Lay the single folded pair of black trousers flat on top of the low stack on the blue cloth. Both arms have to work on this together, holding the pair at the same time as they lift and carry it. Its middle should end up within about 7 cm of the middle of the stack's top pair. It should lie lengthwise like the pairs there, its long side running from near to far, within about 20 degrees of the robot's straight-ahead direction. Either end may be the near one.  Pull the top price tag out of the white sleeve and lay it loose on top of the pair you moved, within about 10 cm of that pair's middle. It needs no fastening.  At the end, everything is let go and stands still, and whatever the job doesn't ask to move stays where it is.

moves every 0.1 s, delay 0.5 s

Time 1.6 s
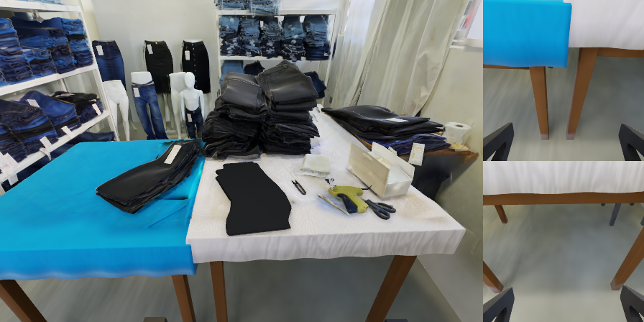C530 R579664323499539592600501501089e573651165 L459660325503535594600497498089e463651166 E500529

R500477500e500477500 L499478500e501477500
R500477500e500477500 L500478500e500477500
R500477500e500478500 L500478500e500477500
R500477500e500478500 L499478500e500477500
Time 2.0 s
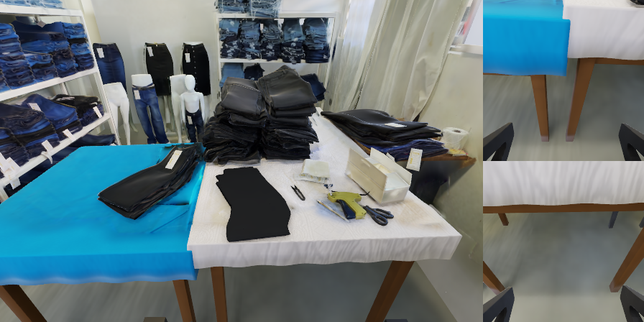C530 R579664323499539592600501501089e573651165 L459660325503535594600497498089e463651166 E500529

R500477500e500478500 L499478500e501477500
R500477500e500477500 L499477500e500477500
R500477500e500477500 L499477500e500477500
R500477500e500477500 L499478499e500477500
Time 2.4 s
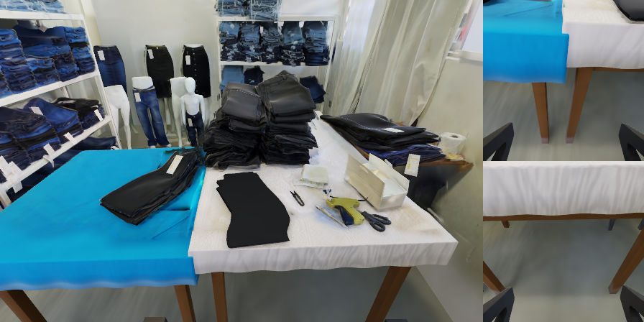C530 R579664323499539592600501501089e573651165 L459660325503535594600497498089e463651166 E500529

R500477500e500478500 L499478499e501477499
R500477500e500478500 L499478500e500477500
R500477500e500477500 L500477500e500477500
R500477501e500477501 L500477500e500477500
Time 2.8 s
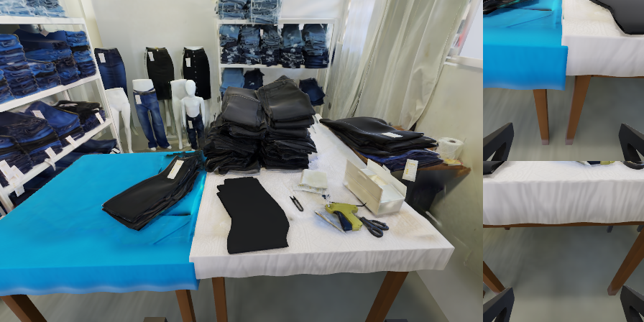C530 R579664323499539592600501501089e573651165 L459660325503535594600497498089e463651166 E500529

R500477500e500477500 L499478500e501477500
R500477500e500477500 L499478500e501477500
R500478500e500477500 L499478500e500477500
R500477500e500477500 L500477500e500477500
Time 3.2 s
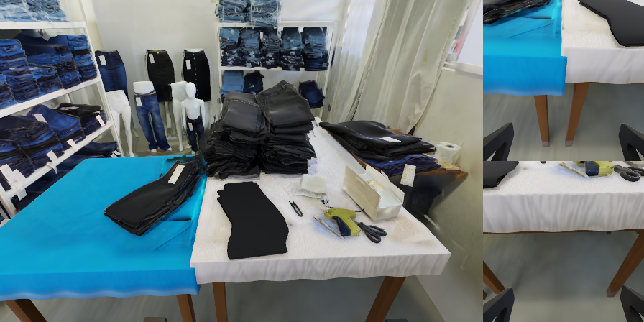C530 R579664323499539592600501501089e573651165 L459660325503535594600497498089e463651166 E500529

R500477500e500477500 L499478500e500477500
R500478500e500478500 L499478500e500477500
R500478500e500478500 L499478500e500477500
R500478500e500478500 L499477499e501477500
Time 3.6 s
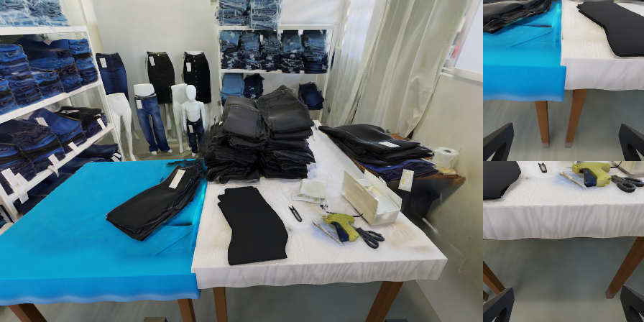C530 R579664323499539592600501501089e573651165 L459660325503535594600497498089e463651166 E500529

R500477500e500477500 L499478499e501477499
R500477500e500477500 L499478500e500477500
R500477500e500477500 L500477500e500477500
R500477500e500477500 L499477500e500477500
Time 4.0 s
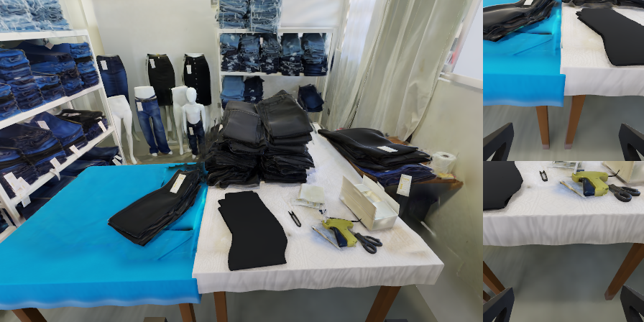C530 R579664323499539592600501501089e573651165 L459660325503535594600497498089e463651166 E500529

R500478500e500477500 L499478500e500477500
R500478500e500477500 L499478500e500477500
R500484500e500484500 L499485500e500484500
R500491500e500492500 L499492500e501491500
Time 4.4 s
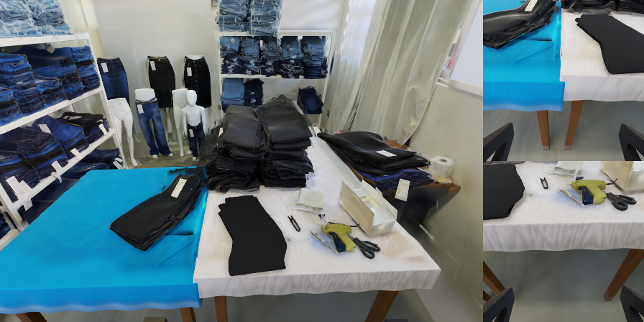C530 R579664323499539592600501501089e573651165 L459660325503535594600497498089e463651166 E500529

R500496500e500497500 L499497499e501497500
Re500499500 Le500498500
Re500499500 Le500499500
hold
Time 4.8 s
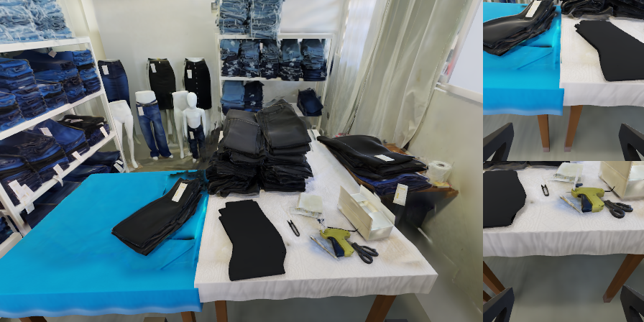C530 R579664323499539592600501501089e573651165 L459660325503535594600497498089e463651166 E500529

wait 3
E500627
E500627
E500585
E500520
hold
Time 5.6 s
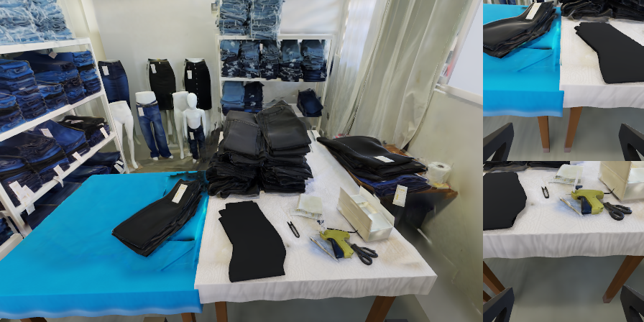C530 R579664323499539592600501501089e573651165 L459660325503535594600497498089e463651166 E500532

hold
B505501500
B510502500
B515503500
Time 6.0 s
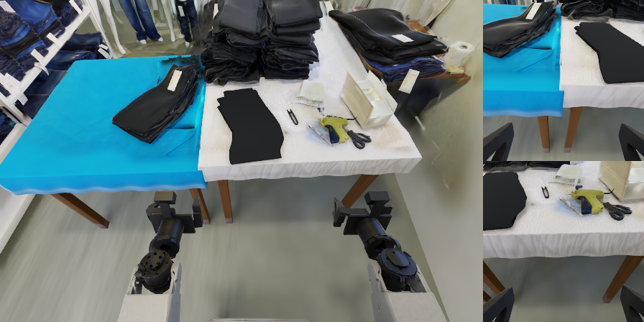C555 R578656321498539592600501502089e573643163 L458652321502535594600497499089e463643162 E500555

B518504500
B519504500
B519504500
B519504500
B519505500
B520505500
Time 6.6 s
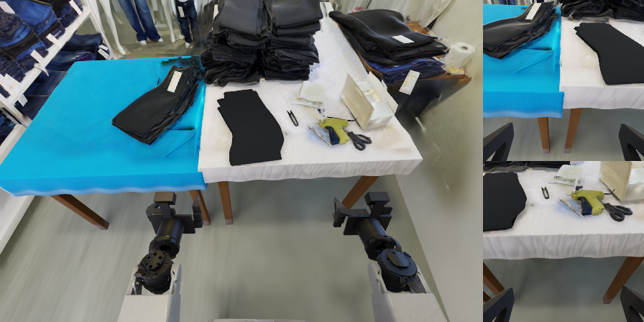C555 R578656321498539592600501502089e574643162 L458652321502535594600497499089e463643162 E500555

B520505500
B520505500
B520505500
B519504500
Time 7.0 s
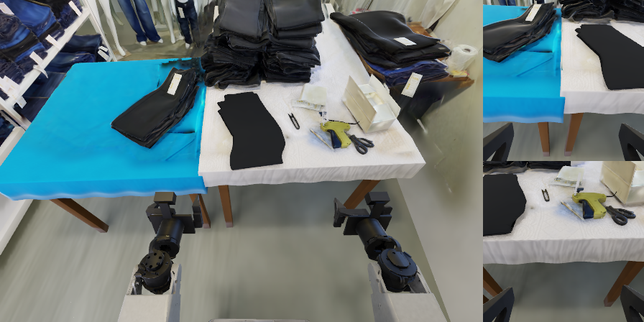C555 R578656321498539592600501502089e573643162 L458652321502535594600497499089e463643162 E500555

B519504500
B519504500
B519505500
B520505500
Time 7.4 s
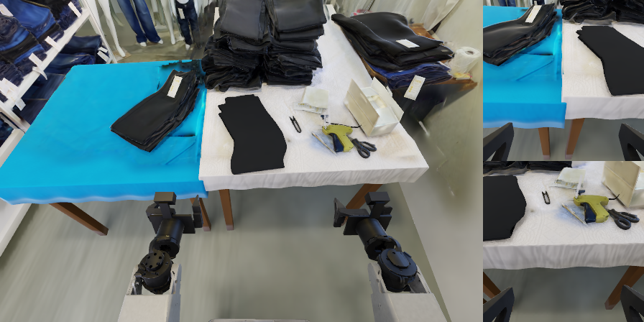C555 R578656321498539592600501502089e574643162 L458652321502535594600497499089e463643162 E500555

B520505500
B520505500
B520504500
B519504500
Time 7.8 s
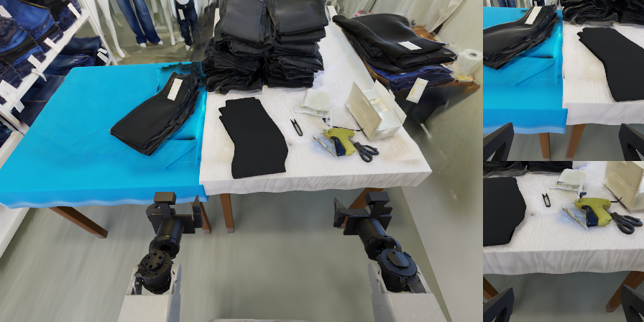C555 R578656321498539592600501502089e573643162 L458652321502535594600497499089e463643162 E500555

B519504500
B519505500
B519505500
B520505500
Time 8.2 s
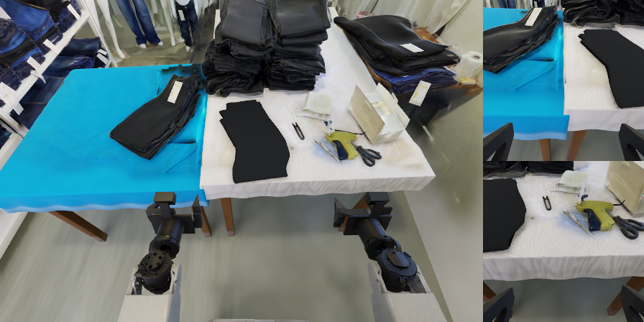C555 R578656321498539592600501502089e574643162 L458652321502535594600497499089e463643162 E500555

B520505500
B520504500
B519504500
B519504500
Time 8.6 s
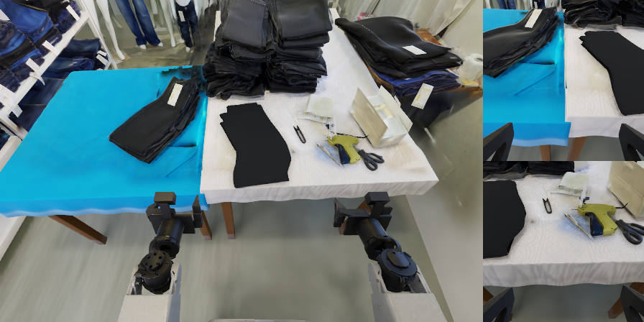C555 R578656321498539592600501502089e574643162 L458652321502535594600497499089e463643162 E500555

B519505500
B519505500
B520505500
B520505500
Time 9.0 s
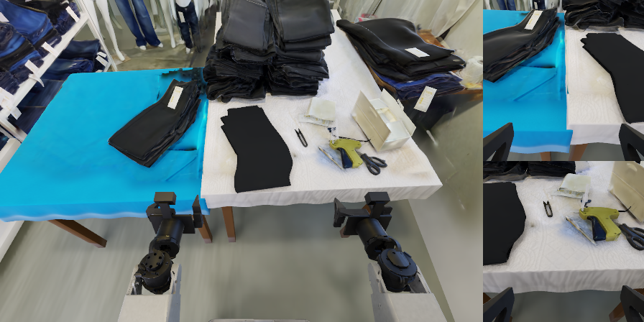C555 R578656321498539592600501502089e574643162 L458652321502535594600497499089e463643162 E500555

B520505500
B520504500
B519504500
B519504500
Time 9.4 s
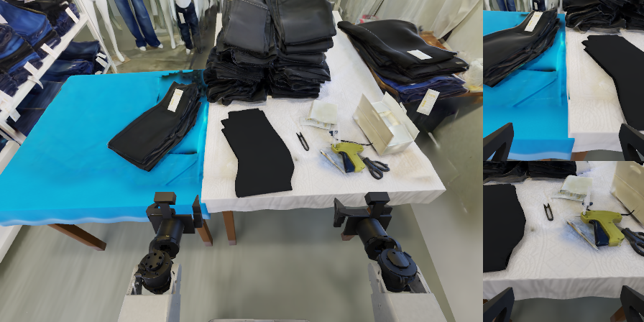C555 R578656321498539592600501502089e574643162 L458652321502535594600497499089e463643162 E500555

B519505500
B519505500
B520505500
B520505500
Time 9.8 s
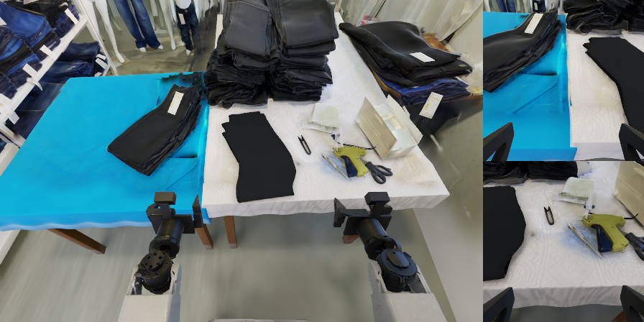C555 R578656321498539592600501502089e573643162 L458652321502535594600497499089e463643162 E500555

B520504500
B520504500
B519504500
B519505500
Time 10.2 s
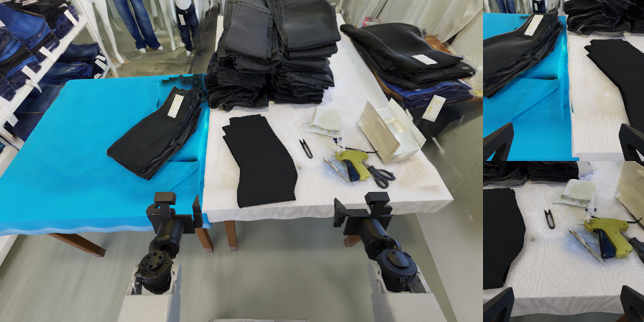C555 R578656321498539592600501502089e574643162 L458652321502535594600497499089e463643162 E500555

B519505500
B519505500
B520505500
B520504500
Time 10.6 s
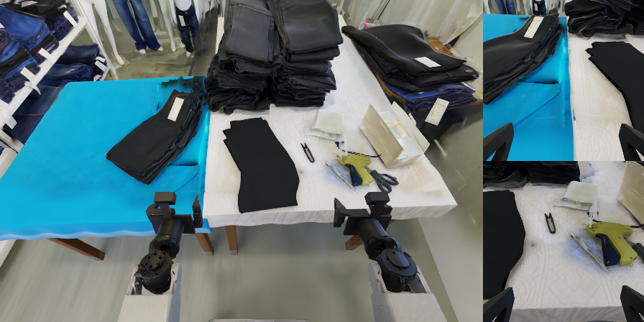C555 R578656321498539592600501502089e573643162 L458652321502535594600497499089e463643162 E500555

B520504500
B520504500
B519505500
B519505500
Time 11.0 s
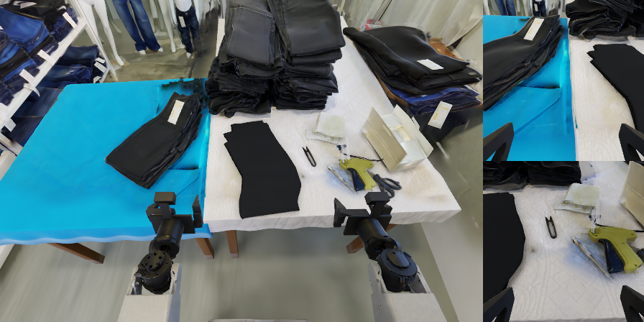C555 R578656321498539592600501502089e574643162 L458652321502535594600497499089e463643162 E500555

B519505500
B519505501
B520505500
B520504500
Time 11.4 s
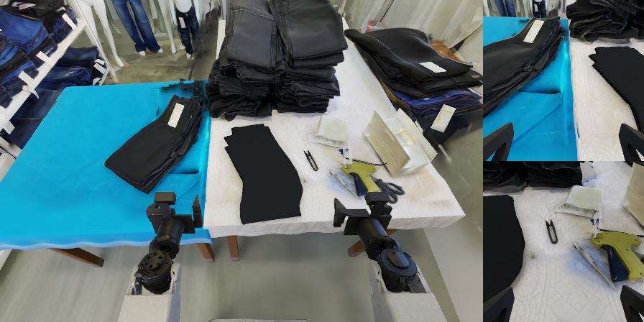C555 R578656321498539592600501502089e573643162 L458652321502535594600497499089e463643162 E500555

B520504500
B520504500
B519505500
B519505500
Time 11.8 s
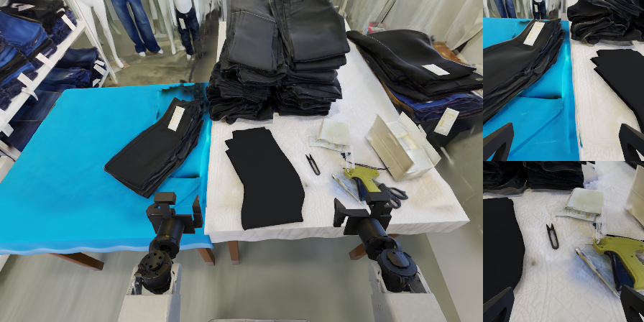C555 R578656321498539592600501502089e574643162 L458652321502535594600497499089e463643162 E500555

B519505500
B519505500
B520504500
B520504500
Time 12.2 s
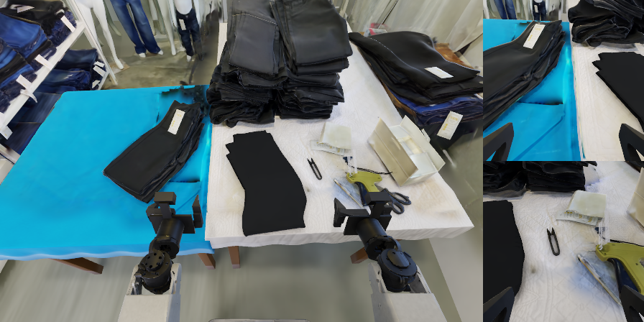C555 R578656321498539592600501502089e573643162 L458652321502535594600497499089e463643162 E500555

B520504500
B519505500
B519505500
B519505500
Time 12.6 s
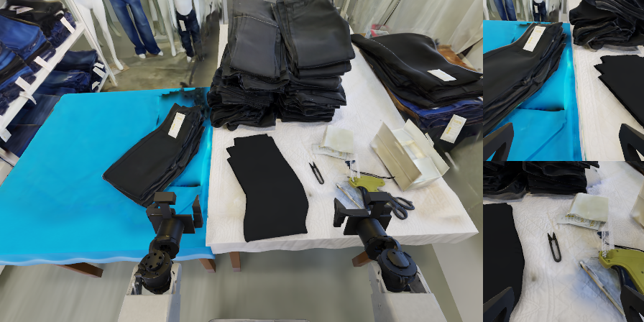C555 R578656321498539592600501502089e574643162 L458652321502535594600497499089e463643162 E500555

B519505500
B520504500
B520504500
B520504500
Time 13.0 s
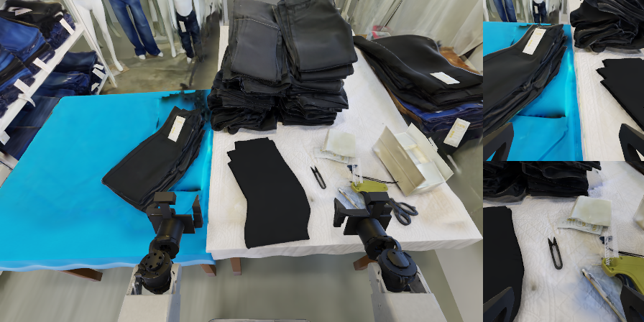C555 R578656321498539592600501502089e574643162 L458652321502535594600497499089e463643162 E500555

B520505500
B519505500
B519505500
B519505500
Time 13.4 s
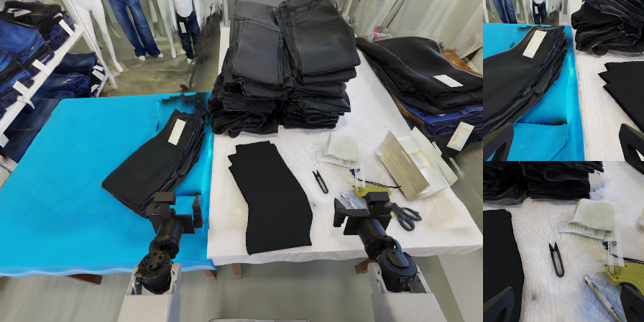C555 R578656321498539592600501502089e573643162 L458652321502535594600497499089e463643162 E500555

B514504500
B510503500
B505502500
hold
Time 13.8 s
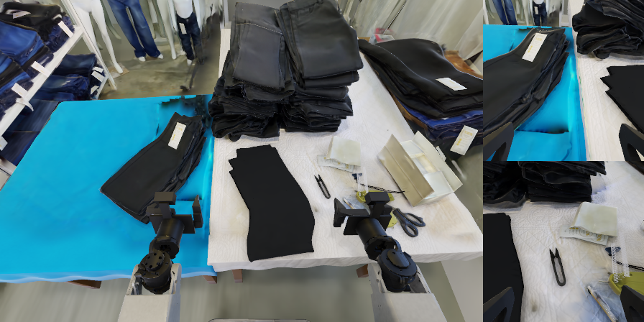C555 R578656321498539592600501502089e574643162 L458652321502535594600497499089e463643162 E500555

hold
hold
R498501498500497499461 L505502505499499499461
R497502495500493498461 L509505509498499499461
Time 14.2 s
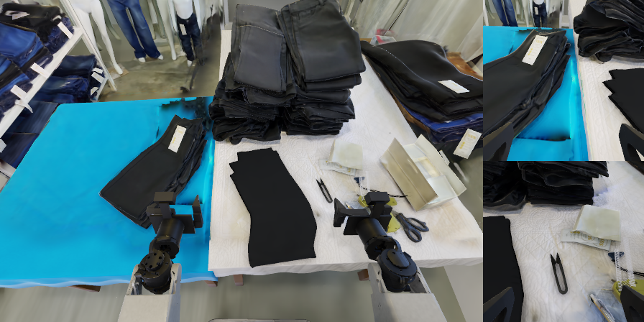C555 R578656321498539592600501502089e574643162 L458652321502535594600497499089e463643162 E500555

R494506489499485496476 L521513520494497497475
R493510484498480495500 L530515530492496496495e515512537
R497509487499485495500 L522507524496498496500e505509527
R499509488499485495500 L527509529495498496500
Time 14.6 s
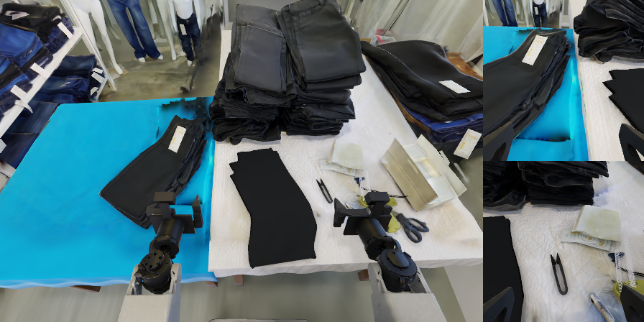C555 R578656321498539592600501502082e575643162 L458653321502535594600497499082e464643163 E500555

R495507489499486496500 L511508518496496499500
R494508487499482495500 L528518527492496496500e516507535
R496508488499485495500 L523505521496498496500e502505526
R496510486498482494500 L530513531493498496500
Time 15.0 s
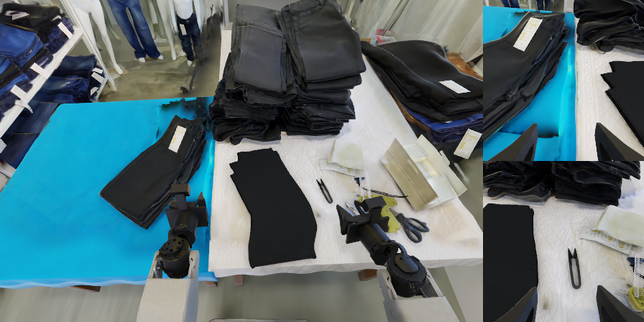C555 R574659317481540590597496523050e587641160 L467659328500543590600493503048e469646171 E500555

R496507489499485496500 L515507522496497498500
R495509487499481495500 L528516528493496496500e515502537
R497507489499485495500 L522506520496498497500e500502527
R495509487498481494500 L526514524494499497500
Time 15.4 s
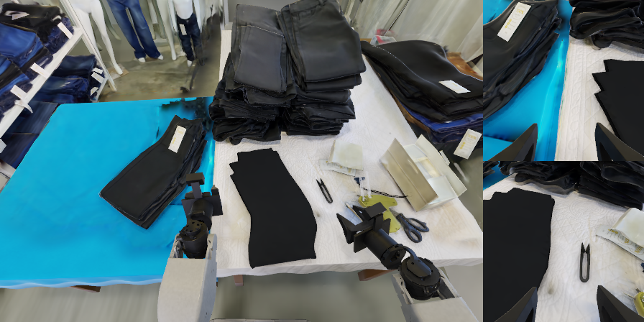C555 R573661313465542584590491542050e602637159 L475665336498550586599489508048e474649181 E500555

R496505490499484496500 L510504518497498499500
R495508488499480494500 L518510522495497497500e504500530
R497505492500486495500 L517504515497498497500e492501522
R497507489500480494500 L515504514498500498500
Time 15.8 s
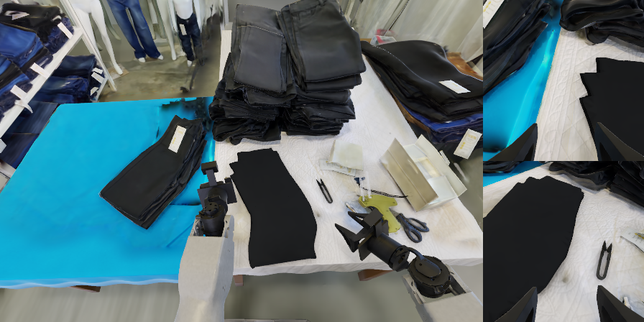C555 R570664308449545573577488562050e616632162 L484670345497557582598486514048e479650192 E500555

R493510482499472493500 L503501512498498501500
R491515478498466491500 L500502508e487501513
R496512483500466490500 L503501503e479502508
R497509488501471491500 L501497502
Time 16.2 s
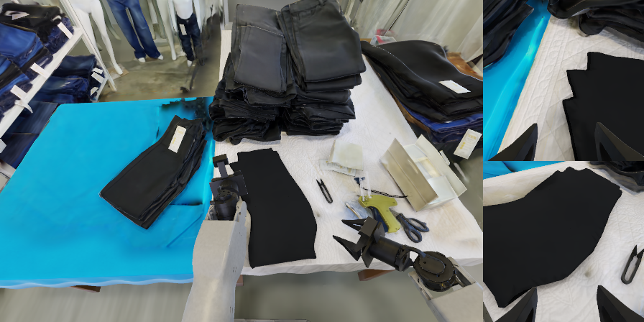C555 R568668303435550557559485579050e628627167 L492675352497563577597483518048e481651201 E500555

R497507489501475492500 L489497503
R497505492500483495500 L496498501e483500504
R498503496500490497500 L499497501e480500505
R500500499500496499500 L499498502
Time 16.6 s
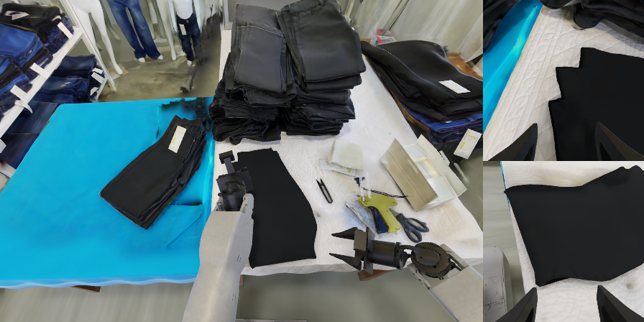C555 R563674293423557527522485596050e641622178 L496677354497566575596482520048e479651207 E500555

L493498501
hold
L504499499
L503499500
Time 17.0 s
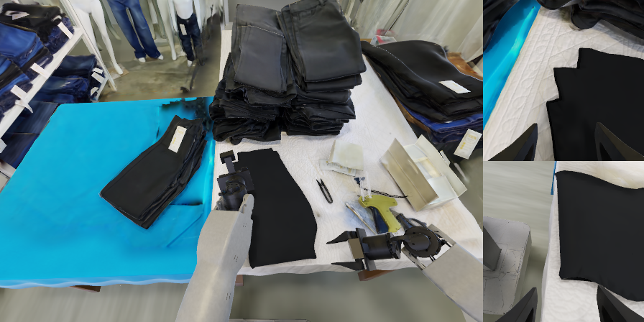C555 R561677289424564503490484598050e647619190 L496677355497566575597483519048e474652208 E500555

hold
hold
hold
hold
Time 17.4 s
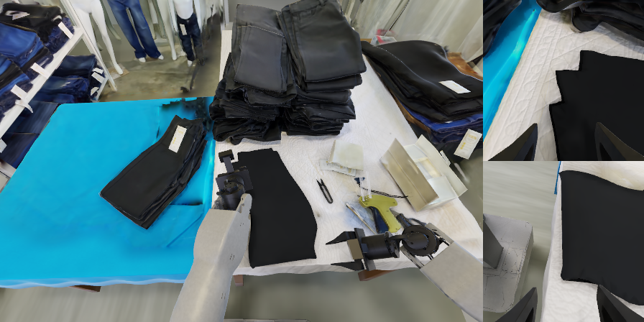C555 R561677288424565501488484598050e647619191 L494677355496566575597484520048e471652209 E500555

hold
hold
hold
hold
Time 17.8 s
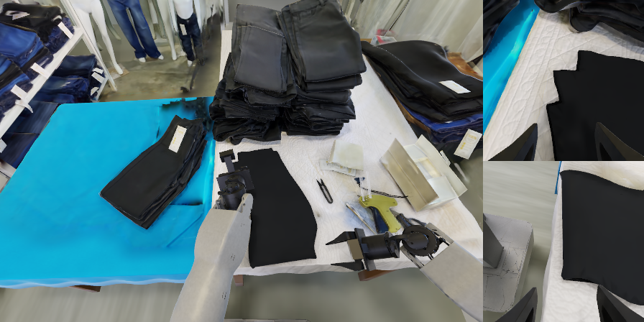C555 R561677288424565501488484598050e647620191 L494676355496565576597483520048e471652210 E500555

R495502500 L498502504
R489505500 L497505508500501500500
R476512500500499500500 L495513517500502500500e484499517
R465516500 L492519525e481498524
R461516501 L488520528500502501500
R463514503 L488517528
R474512504501500501500 L494514521
R481509504 L496510516501501500500
R487507503 L498508511
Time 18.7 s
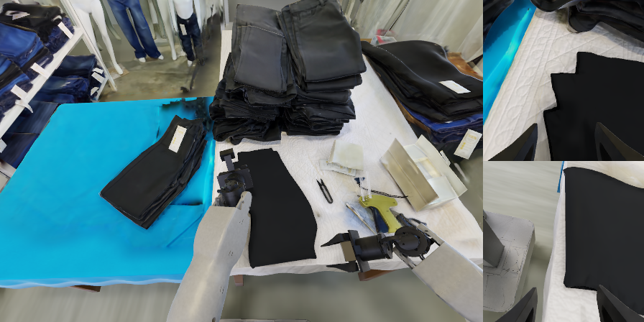C555 R557681287425566499486485598050e645622192 L494680359498565576597482518048e468652213 E500555

R489506502 L497508509
R493502502501501500460 L499505505500500500460
R496499503501501500460 L501501503500500500460
R498499500500500500465 L500500500499500500465
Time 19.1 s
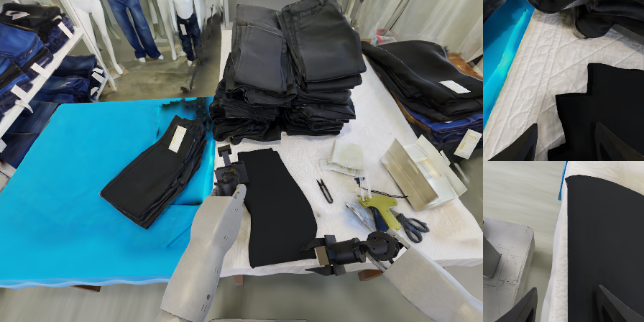C555 R544688287424565498485485598050e637630194 L491687369499565576597483516048e464651222 E500555

R498500499499500500485 L500502498499500500486
R498500498499500500492 L500502498499500500491
R498500497499500500492 L500502498499500500491
R498500498500500500492 L500500499499500500491
